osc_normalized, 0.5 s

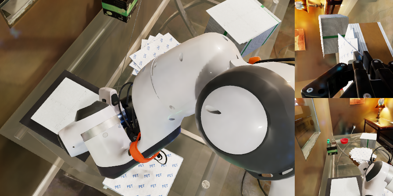R 533 102 88, 58 -78 -24, -14 20 -97, 11. Camera 151 201 801, 45 -6 -89, -3 -100 6

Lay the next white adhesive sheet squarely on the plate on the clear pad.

[0.006, 0.006, 0.003, 0.006, 0.002, 0.001, 0.76]
